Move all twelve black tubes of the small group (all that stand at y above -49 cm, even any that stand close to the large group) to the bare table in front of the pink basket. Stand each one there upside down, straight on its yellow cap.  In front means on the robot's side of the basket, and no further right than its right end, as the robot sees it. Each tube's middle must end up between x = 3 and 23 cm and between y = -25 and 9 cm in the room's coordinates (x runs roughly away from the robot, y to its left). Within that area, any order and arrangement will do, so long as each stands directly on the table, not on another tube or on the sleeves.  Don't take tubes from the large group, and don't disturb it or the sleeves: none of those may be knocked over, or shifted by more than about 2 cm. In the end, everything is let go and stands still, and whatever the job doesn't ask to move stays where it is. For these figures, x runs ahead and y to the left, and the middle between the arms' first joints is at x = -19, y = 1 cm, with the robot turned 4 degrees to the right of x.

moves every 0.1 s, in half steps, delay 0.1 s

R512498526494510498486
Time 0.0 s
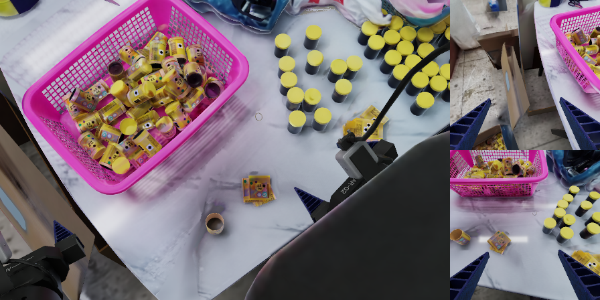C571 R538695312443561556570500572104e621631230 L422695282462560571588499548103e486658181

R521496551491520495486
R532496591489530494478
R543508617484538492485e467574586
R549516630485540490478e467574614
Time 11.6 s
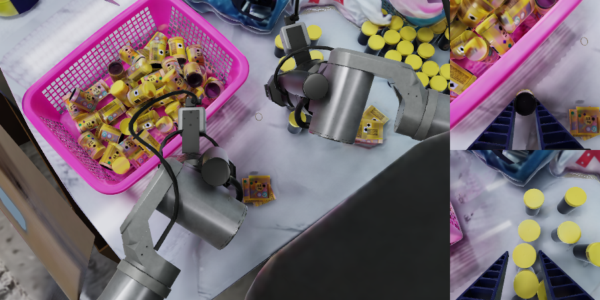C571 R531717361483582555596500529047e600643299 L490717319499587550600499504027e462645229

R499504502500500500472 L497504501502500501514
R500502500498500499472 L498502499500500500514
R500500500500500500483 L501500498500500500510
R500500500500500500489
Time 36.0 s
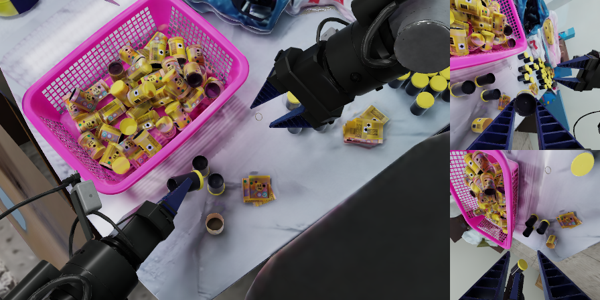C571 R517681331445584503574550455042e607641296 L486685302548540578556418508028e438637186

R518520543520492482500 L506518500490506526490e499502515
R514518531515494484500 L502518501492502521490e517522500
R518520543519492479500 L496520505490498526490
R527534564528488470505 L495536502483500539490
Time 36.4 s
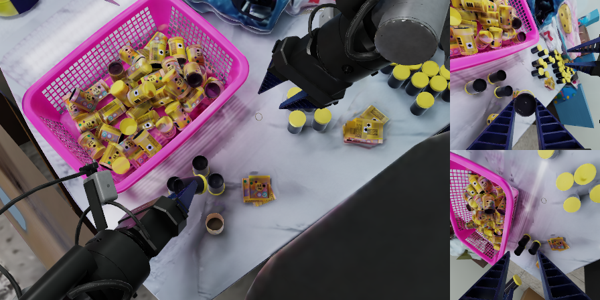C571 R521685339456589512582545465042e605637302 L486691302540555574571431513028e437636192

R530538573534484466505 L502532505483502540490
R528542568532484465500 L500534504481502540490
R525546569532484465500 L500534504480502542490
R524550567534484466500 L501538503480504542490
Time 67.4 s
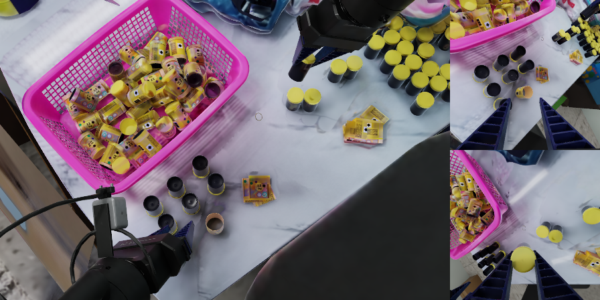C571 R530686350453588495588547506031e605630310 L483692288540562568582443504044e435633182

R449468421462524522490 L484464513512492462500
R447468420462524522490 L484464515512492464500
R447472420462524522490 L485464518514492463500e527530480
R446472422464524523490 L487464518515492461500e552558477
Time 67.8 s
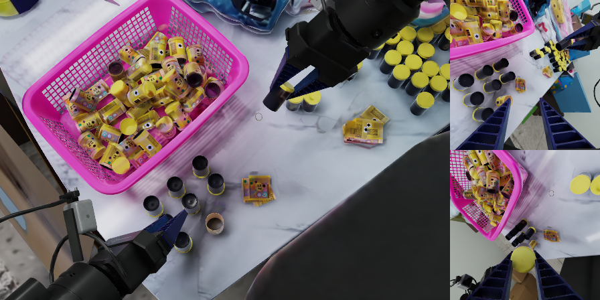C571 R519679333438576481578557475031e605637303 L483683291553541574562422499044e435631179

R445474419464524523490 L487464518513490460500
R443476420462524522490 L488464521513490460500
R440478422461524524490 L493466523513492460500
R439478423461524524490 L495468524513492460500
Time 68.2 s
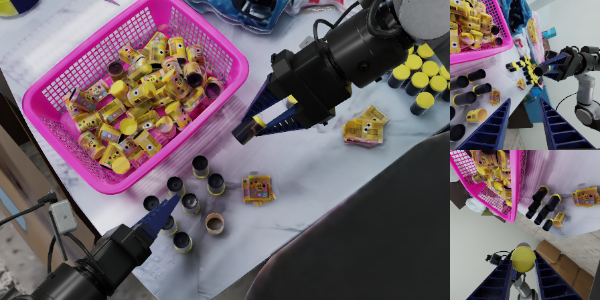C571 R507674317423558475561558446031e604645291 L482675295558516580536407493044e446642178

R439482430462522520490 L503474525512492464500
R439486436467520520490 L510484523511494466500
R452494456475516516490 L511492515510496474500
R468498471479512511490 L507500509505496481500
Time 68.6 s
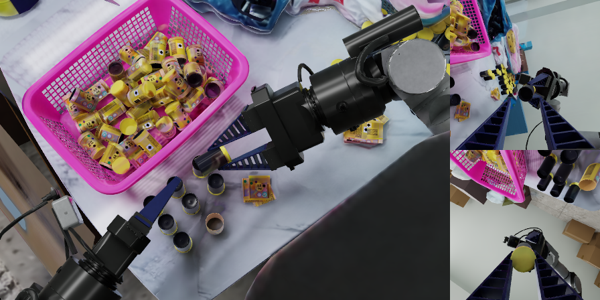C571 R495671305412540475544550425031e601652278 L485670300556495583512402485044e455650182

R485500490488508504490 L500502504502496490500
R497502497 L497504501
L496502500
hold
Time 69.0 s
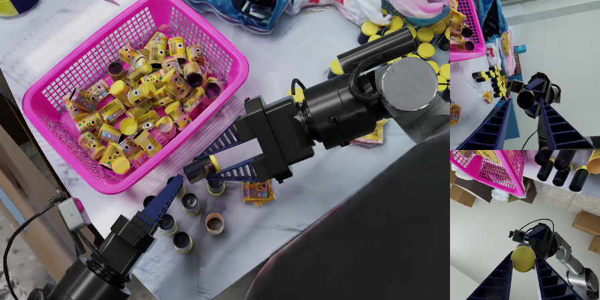C571 R493671303410537476540547421031e599654274 L485670300555491583508402485044e458652183

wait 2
L521502512
L545502521
L547498518
L528498511
L511498506500502500474
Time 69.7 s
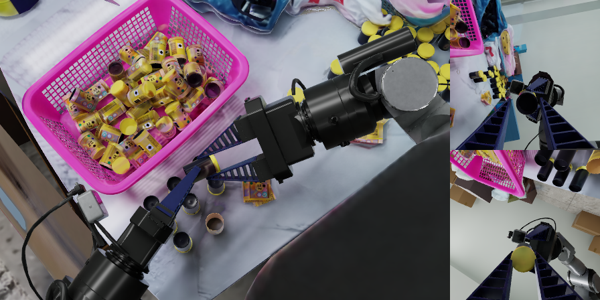C571 R493671303410537476540547421031e599654274 L492671303554492584508401485044e460653185

L506496502500502500474
L502500501500500500485
L502502501500500500491
L502502501500500500491
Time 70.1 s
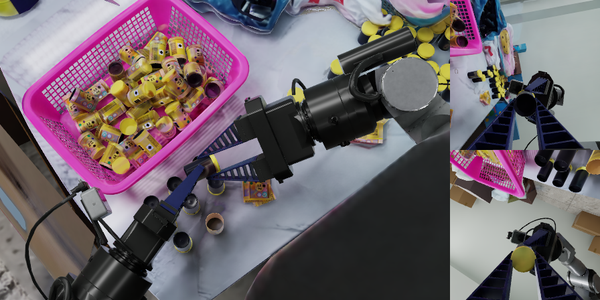C571 R493672303410538477540547421031e599653274 L493670304554491583508402485028e461653185

L500500500500500500491
R499498497500500500514
R499498497500500500513
R498500499502498501509
hold
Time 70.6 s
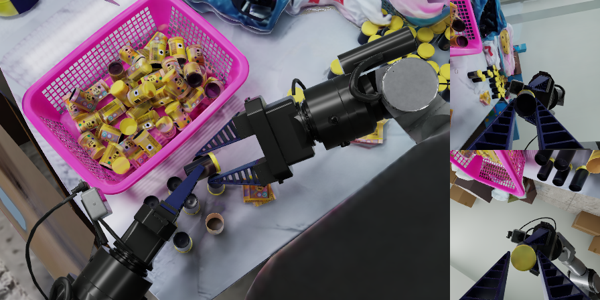C571 R493671303410537476540547422042e599653274 L493670304554491583508402485028e461653185

hold
hold
R520500510 L491500495
R540500519 L482500491
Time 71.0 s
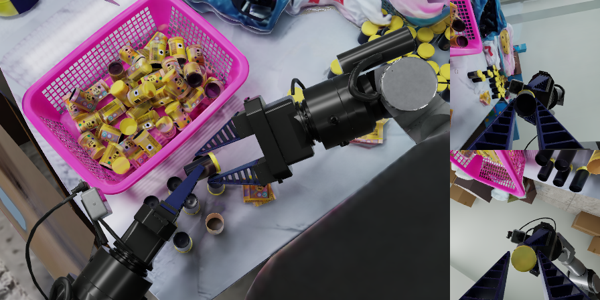C571 R494671303410537475541547422042e600653275 L493670304555491583508402484028e460653184

R551506530510496497500 L479506483496502509490
R548508531521488495500 L481512476494502517490
R550510538535480492500 L492516469492504527490
R550512543542474490500 L500522466489506534490
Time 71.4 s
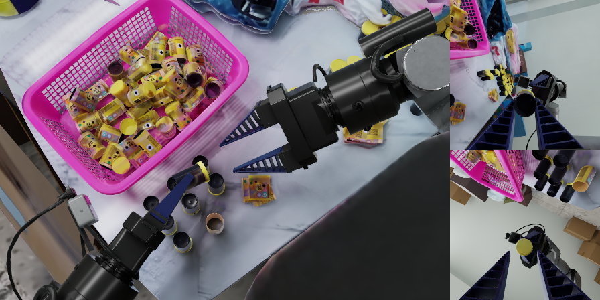C571 R504673309414544474549557434042e604650280 L488673299556502583520403489028e454649181

R549516544544472491500 L503522465488506536490
R549518546546472492500 L506520466488506536490
R547522546545474489500 L508520469488508536490
R546522547545474489500 L509522469488508536490e447448493
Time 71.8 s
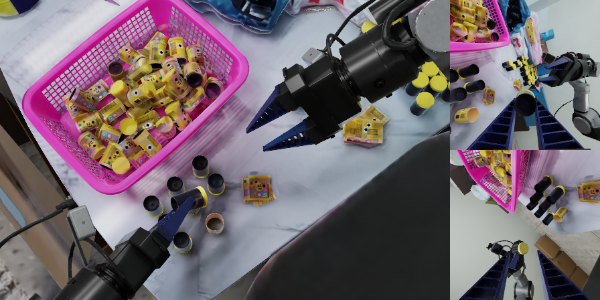C571 R515677318423559474564569467042e607644290 L488679292555526579545411497027e444639176

R544524547547472490505 L509524471488508536490e447444505
R544526549545472489505 L511524472489508534490
R542528546545472489500 L510526474488508536490
R541530545544472491500 L513528473488508536490
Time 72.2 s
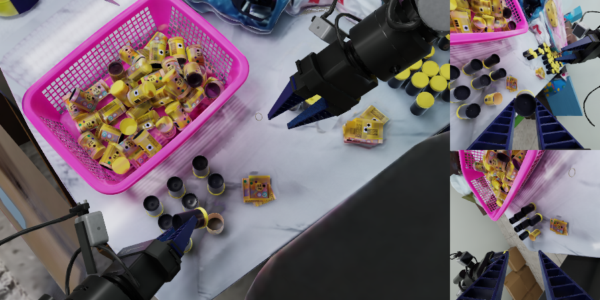C571 R524682328433572481572569506046e610639295 L489686286549547574567426503027e435631176

R539532545544472491500 L509530476488506538490
R541534545545474489500 L506530479488504538490
R539536543545472489500 L505530481487504534490
R538536542545472489500 L507532481487506534490
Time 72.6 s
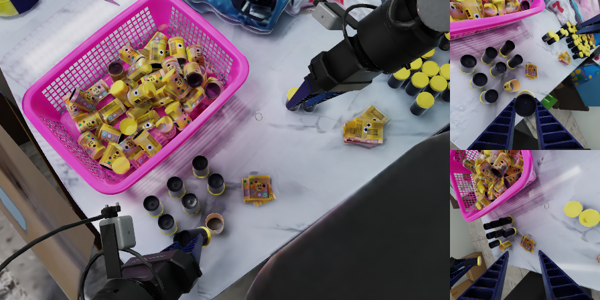C571 R532689337441581493571555543046e613637296 L489693281535566566585448506027e438635177

R536538539545472489500 L506534485487506534490
R534540539544472491500 L508534486487506534490
R531544535544472491500 L506536489488506536490
R530548535545472489500 L508536490487506536490
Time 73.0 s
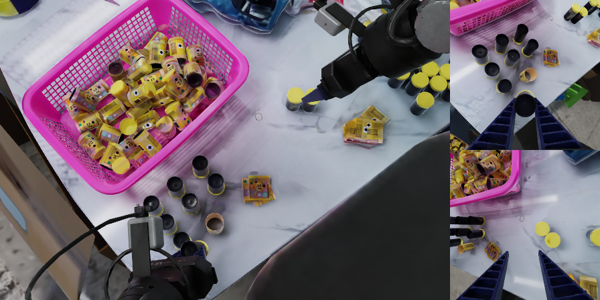C571 R539697346447584510563531572046e617636293 L489701279518579558596474506027e444642183

R522548526542474490500 L507534492488506532490
R519550518538476491500 L504534495489504530490
R510540508528480494500 L501528496491504524490
R504528501521486495500 L503518499493504519490
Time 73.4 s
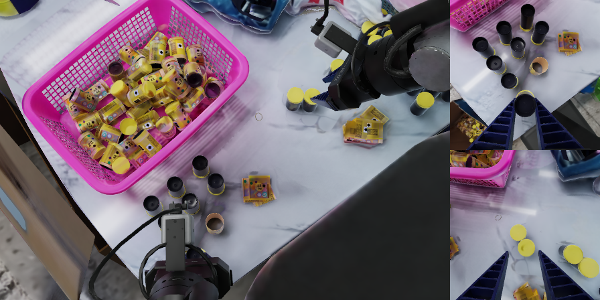C571 R543707351449583524549505587046e619637287 L490708277502586552600495504027e450648190

R504514501511492498500 L498510499496502509490
R501504496
R499500502
hold
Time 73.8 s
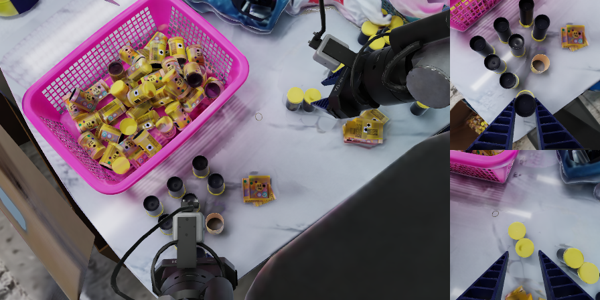C571 R543709351449582526546500589046e619638285 L490709277499586550600500504027e451649193

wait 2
R496518505 L498518499
R493538508 L498534499
R492544505 L500542496
R492540505 L501538496
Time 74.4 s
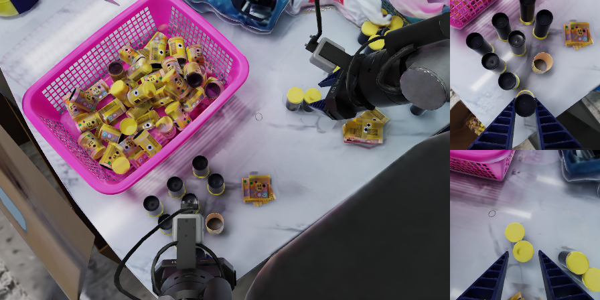C571 R542714352449582526546500589046e617639286 L489714278498586551600500504027e452649192

R492526503 L503524497
R497516501 L503514497
R499506502501500498472 L503506499500500500514
R500502500501502498472 L503504499497500501514
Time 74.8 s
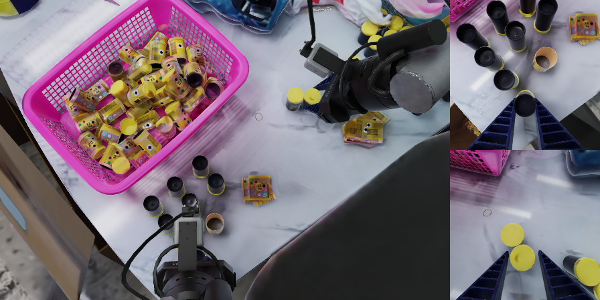C571 R541718353449582527546500589036e615641286 L489718277498586550600500504030e453650192

R498500499500502500483 L503500499500500500510
R497500497499500502489
R499500497500500500489
R501502498500500500489
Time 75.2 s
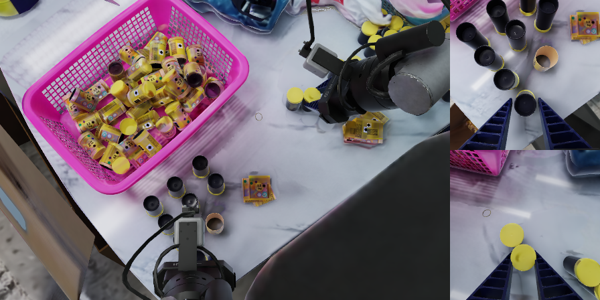C571 R541718353450582527547499588030e615641286 L489718277498587550600500503040e453650192

hold
R501478498 L503476499
R504454500 L502452501
R503430503492508503490 L498450506504498491500
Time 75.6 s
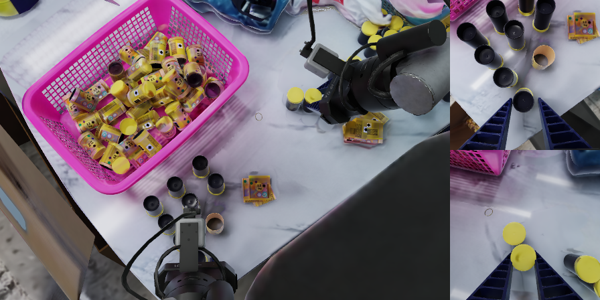C571 R541714352450582527547500588030e616640287 L490713276498587550600500504040e452649191

R502422501481514506490 L497458507506498483500
R494426500471522508490 L493460508510496474500
R489432496464530510490 L494456511513494466500
R477438481462532511490 L487456512515492467500
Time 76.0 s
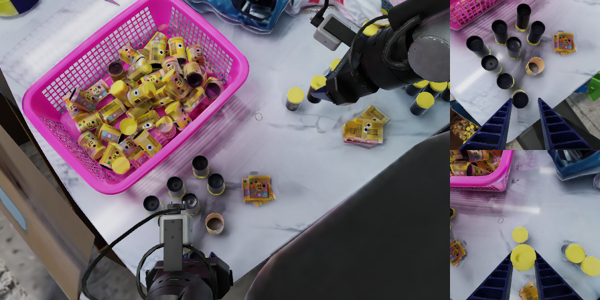C571 R541700350449584516560522577030e618636291 L490705278514582555598480505040e447645186

R468440471463530512490 L486458514515494465500e475468452
R459446461462530511490 L486460514513494464500
R458452458462530511490 L479462516513492466505
R455456455462530511490 L480464518513494466506
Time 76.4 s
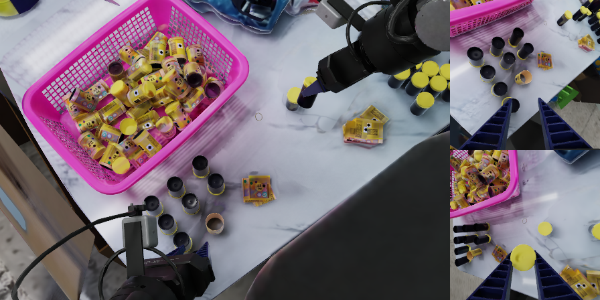C571 R534690342445583504573546550030e615636295 L489696281532570564589454505042e441638178

R454460453462530511490 L478466519513494466500
R450464451462530511490 L477464521513492466500
R450466451462530511490 L479466522513492466500
R451468449461530513490 L483470521512496468500
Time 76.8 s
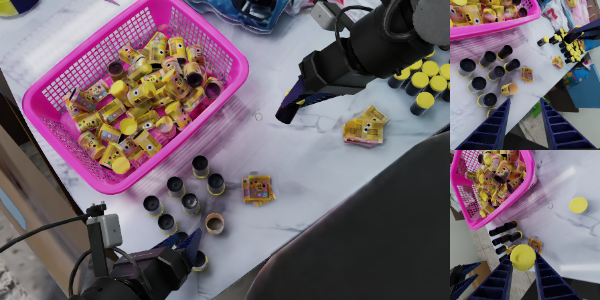C571 R524683331438578493577562515030e611639295 L487687285547552572572431503046e435631176

R472482472478518507490 L482486514506496483500
R473484470476518506490 L481482516508494479500
R458478458464528510490 L485470522512494468500
R447474448461530513490 L479468526512492462500
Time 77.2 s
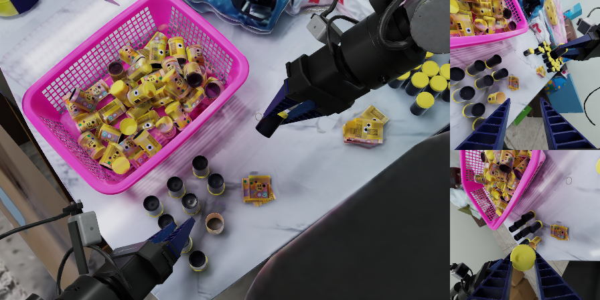C571 R516678323432572488573567486030e608643291 L486682288554537576558419499046e436631176

R448478450462530511490 L479470528512492464500
R447480448460530510490 L480470529512492464500
R446482450460532510490 L487470529512492464500
R444484451460532510490 L489472530512492464500
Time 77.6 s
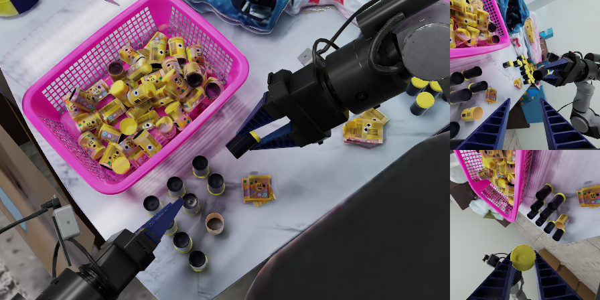C571 R505674312423562485560562450030e603649283 L484674294558514580533406493046e447643177

R444488455463528512490 L498478529513494466500
R447490459466526511490 L504484529511494470500
R462494471472522506490 L506492519507494475500
R473496481481516506490 L507498511505496481500
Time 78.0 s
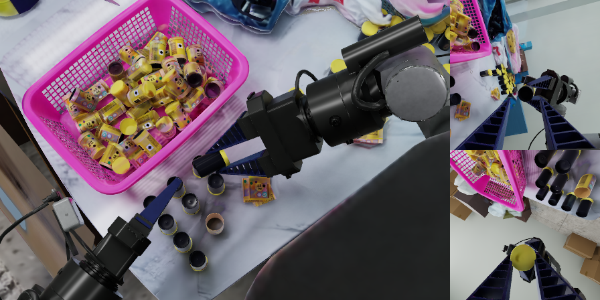C571 R495672304416553486544550425030e599654273 L485670299556494583512402485046e455650182

R488498493490508503490 L500502504502498490500
R497498497 L497502503
L496500500
hold
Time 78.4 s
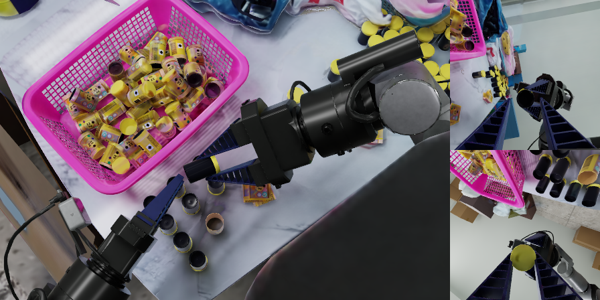C571 R493672303415551487540547422030e597655270 L485670300555491583508401485046e458652184

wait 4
L520500514
L543498527
L545496521
Re517492511 L527496513
Re517492511 L513500505501500503473
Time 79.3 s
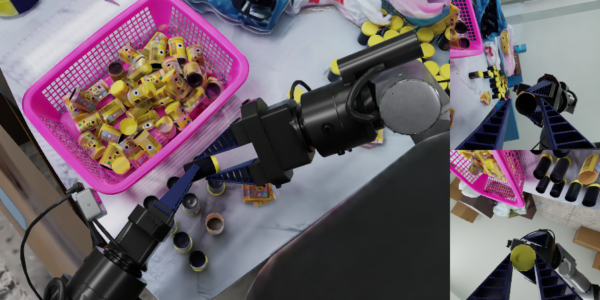C571 R493671304415551487540547421030e598655270 L491670304554492583508401485046e460653185

L508498501502500501473
L504500500500500500484
L502500501500500500491
L502500501500500500491
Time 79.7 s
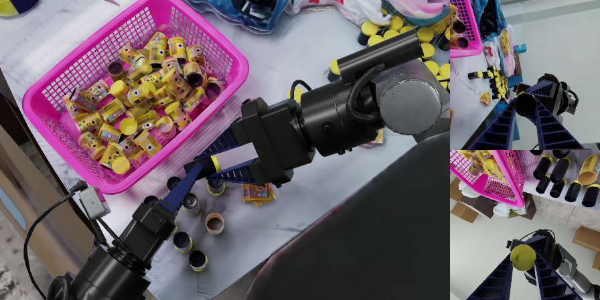C571 R493672304415551487540547422030e599654271 L492670304554491584508402484028e461653185

L503500499500500500491
R500500500500500500514 L503500499
R500500500500500500513 L502500501
R500502500500500500510 L502500501
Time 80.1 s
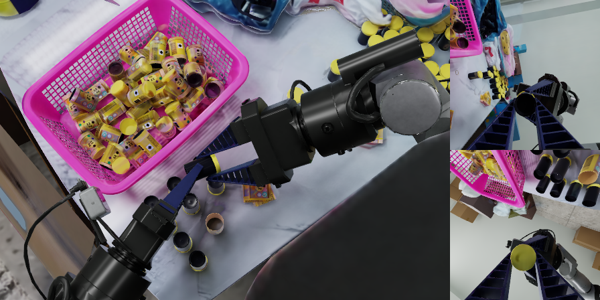C571 R493672303415551487540547422041e599654272 L492670304554491584508402484028e461653185

hold
hold
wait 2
R519500512 L491500495
R539500521 L482500491
